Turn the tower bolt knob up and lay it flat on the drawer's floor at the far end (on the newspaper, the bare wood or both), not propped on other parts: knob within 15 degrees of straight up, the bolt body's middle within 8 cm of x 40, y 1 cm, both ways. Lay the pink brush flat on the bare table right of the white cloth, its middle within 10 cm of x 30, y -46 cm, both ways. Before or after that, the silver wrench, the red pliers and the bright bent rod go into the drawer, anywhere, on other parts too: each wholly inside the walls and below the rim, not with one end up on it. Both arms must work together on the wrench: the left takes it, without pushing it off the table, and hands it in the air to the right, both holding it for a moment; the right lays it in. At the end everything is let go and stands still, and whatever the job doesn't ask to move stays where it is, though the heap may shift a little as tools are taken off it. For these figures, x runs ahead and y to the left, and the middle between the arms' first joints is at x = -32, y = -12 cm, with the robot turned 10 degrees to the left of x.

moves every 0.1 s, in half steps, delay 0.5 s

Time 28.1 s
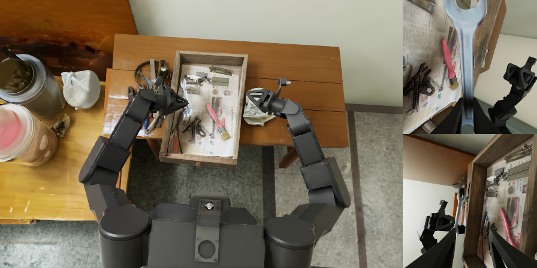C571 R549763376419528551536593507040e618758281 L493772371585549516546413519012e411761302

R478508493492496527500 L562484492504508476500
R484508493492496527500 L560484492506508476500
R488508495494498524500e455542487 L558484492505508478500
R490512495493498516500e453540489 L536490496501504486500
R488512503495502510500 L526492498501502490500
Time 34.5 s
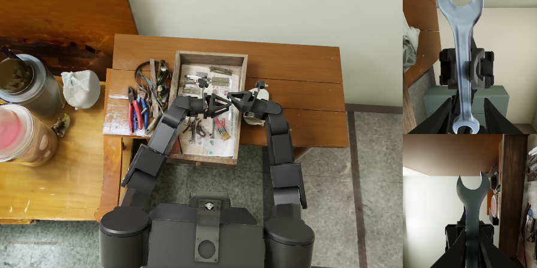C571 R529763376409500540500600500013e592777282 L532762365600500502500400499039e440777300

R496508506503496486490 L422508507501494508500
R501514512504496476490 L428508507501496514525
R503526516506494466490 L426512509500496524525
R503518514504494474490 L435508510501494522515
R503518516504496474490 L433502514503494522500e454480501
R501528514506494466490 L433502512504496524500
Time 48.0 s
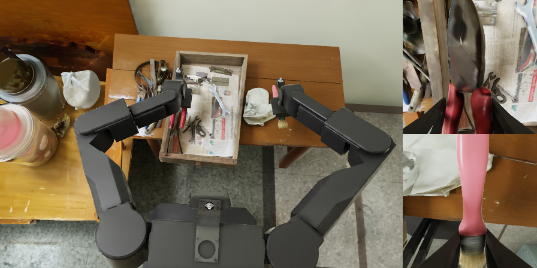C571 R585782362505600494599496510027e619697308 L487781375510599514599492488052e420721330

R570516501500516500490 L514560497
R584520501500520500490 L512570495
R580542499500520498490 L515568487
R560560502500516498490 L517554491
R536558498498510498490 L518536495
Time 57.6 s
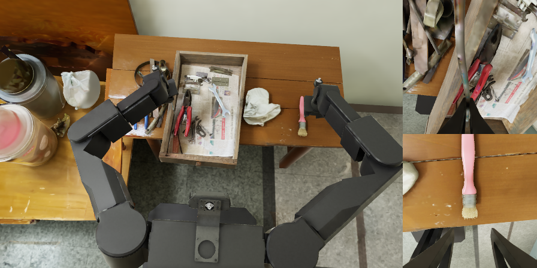C571 R613784363503600493599496488044e626698300 L478778377523597504594477527004e414725326

L570496497502516504496
L556514496502514504496
L556526500502514506496
L556524496500514506496
L552544493500512504496e553510509
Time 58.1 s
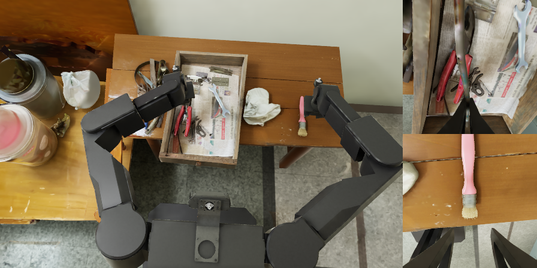C571 R613784363503600493599496488044e626698300 L493778374519598501597482512004e425721332

L528564498500506504496
L514568497
L516576493
L516578497
L510568497
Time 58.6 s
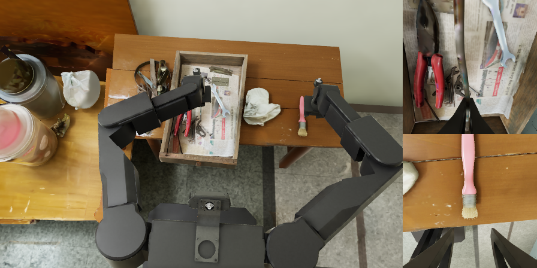C571 R613784363503600493599496488044e626698300 L506781373516599501599484499004e437722336

L508558495
L510548499
L514536499
L514530495
L514516497500502500520
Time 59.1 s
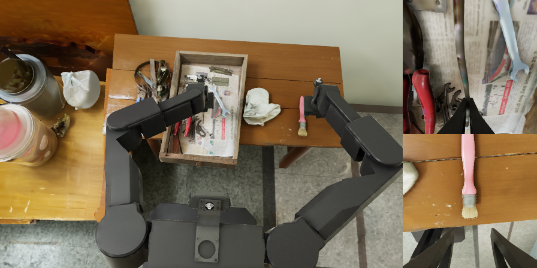C571 R613784363503600493599496488044e626698300 L507796373515599500599485498004e441728335

L514510497502502500520
L512510495500500500517
L514506495
L514506495
L514506495
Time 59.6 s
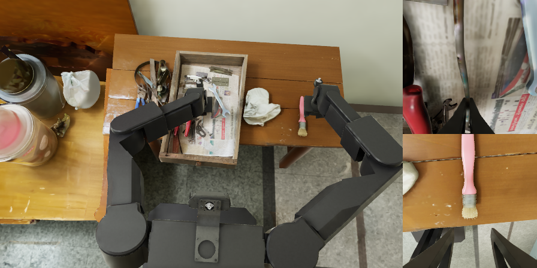C571 R613784363503600493599496488044e626698300 L507804374515599499599485498005e443733334

L512504495
L506480498
L502454500
L502410504
L503372510504504498500
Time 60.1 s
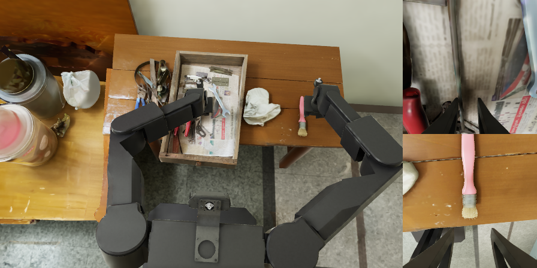C571 R613784363503600493599496488044e626698300 L507805373515599500599485498023e443734334

L497376514506504500500e477434516
L489404511e479444509
L492456501
L490478501
L486490507
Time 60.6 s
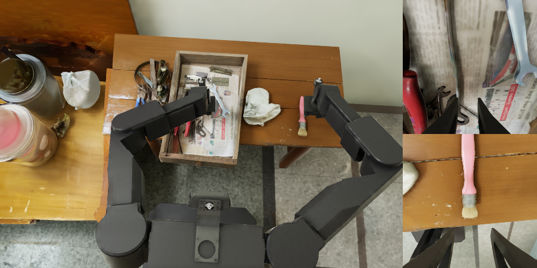C571 R613784363503600493599496488044e626698300 L510796372514599498599486499023e444730335

L486492505
L486492505
L486492507
L488494507
L496494504
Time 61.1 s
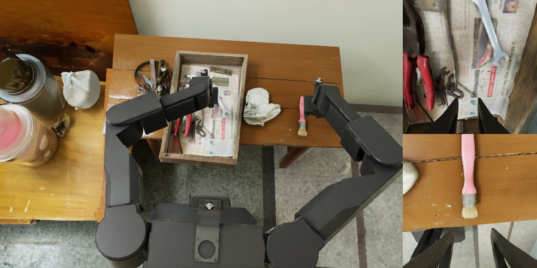C571 R613784363503600493599496488044e626698300 L511782372514599499599486497023e442721337

hold
hold
hold
hold
hold
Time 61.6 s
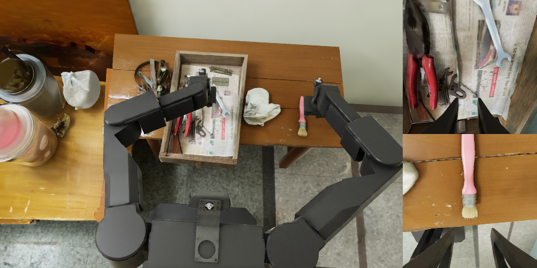C571 R613784363503600493599496488044e626698300 L509781373514599499599486498023e441720337

hold
hold
hold
hold
hold
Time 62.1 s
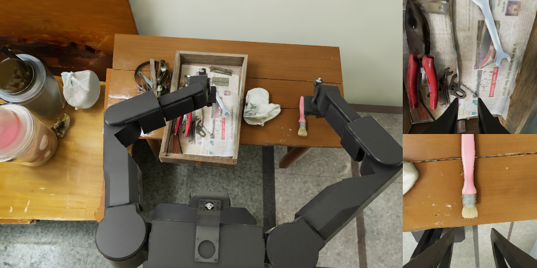C571 R613784363503600493599496488044e626698300 L509781373514599499599486498023e441720337

hold
hold
hold
hold
hold
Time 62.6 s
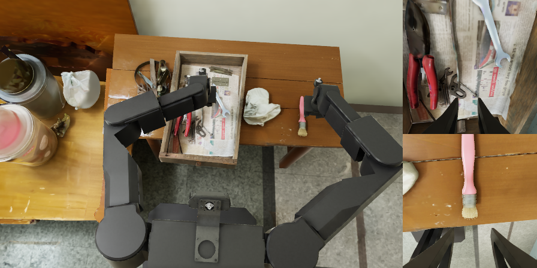C571 R613784363503600493599496488044e626698300 L509781373514599499599486497023e441720337

done
